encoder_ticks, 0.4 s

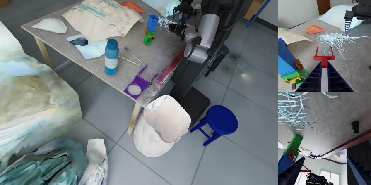R joints -38 -53 31 -92 -97 82 -10, 307 -130 167, -18 57 -80, -81 -55 -21, 103. L joints 19 47 -48 -138 -56 30 32, 271 65 208, 82 -49 -29, -54 -83 -15, 14. Camera -246 1158 868, 29 -51 -81, -72 -67 17
1621,1450,2396,1000,945,2987,1938,103,2268,2580,1500,473,1414,2384,2412,14

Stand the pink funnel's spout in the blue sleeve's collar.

1688,1407,2350,1005,949,3001,1913,103,2486,2504,1599,471,1065,2255,2135,0
